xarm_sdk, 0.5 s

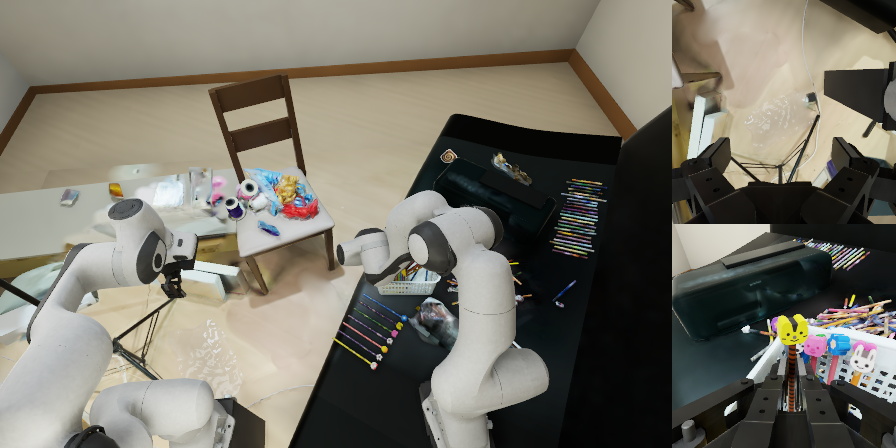R 535 -353 164, 29 -86 -42, -95 -30 -3, 7. L 327 368 432, -2 -1 -100, -100 1 2, 85. Camera -155 -43 1369, 56 -2 -83, -7 -100 -3
right.set_servo_cartesian([534.8, -352.8, 164.0, -175.3, -65.2, -76.7])
right.set_gripper_position(66)
left.set_servo_cartesian([326.6, 368.3, 431.6, 178.9, -0.8, -90.7])
left.set_gripper_position(850)

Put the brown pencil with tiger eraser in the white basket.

right.set_servo_cartesian([537.0, -351.3, 144.3, -174.8, -65.1, -77.3])
right.set_gripper_position(178)
